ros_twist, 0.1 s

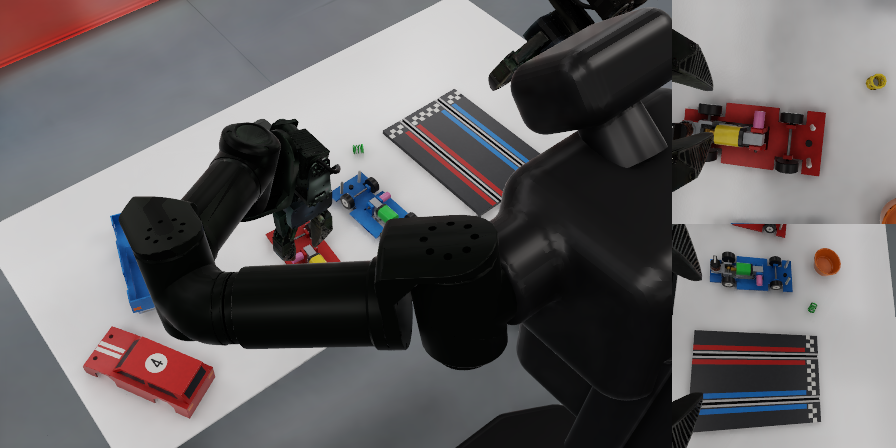R 383 -257 255, 37 21 -91, 8 -98 -19, 96. L 404 146 94, 3 -1 -100, 4 -100 1, 41. Camera -280 566 1170, 51 -36 -78, -59 -81 -1

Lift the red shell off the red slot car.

right_twist: {linear: {x: 0.000, y: 0.000, z: 0.000}, angular: {x: 0.00, y: 0.00, z: 0.00}}
right_gripper: {position: 0.096}
left_twist: {linear: {x: -0.002, y: -0.040, z: -0.036}, angular: {x: 0.01, y: 0.00, z: -0.08}}
left_gripper: {position: 0.040}
